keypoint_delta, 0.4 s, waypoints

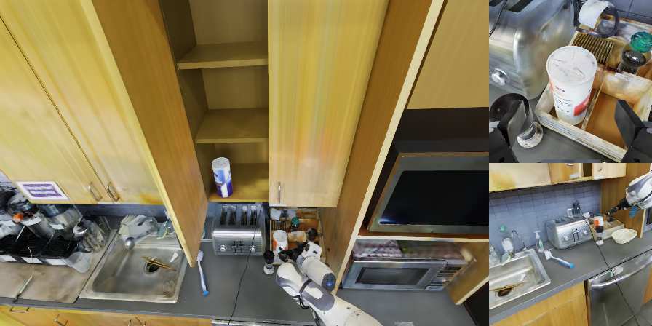R 145 1064 670, -29 53 80, 94 0 35, 87. Camera 1286, -4 61 79, 100 7 0

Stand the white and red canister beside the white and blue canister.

R477550562492493502500494506
